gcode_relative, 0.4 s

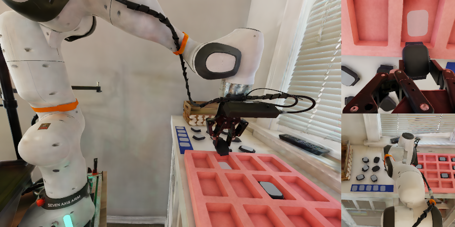R 502 -141 73, 7 13 -99, -95 32 -2, 44. Camera 150 -474 286, 39 89 -26, 92 -38 7

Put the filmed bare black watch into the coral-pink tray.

G91 G1 X5.2 Y50.1 Z-0.4 A-6.6 B5.1 C-0.1 S3.7
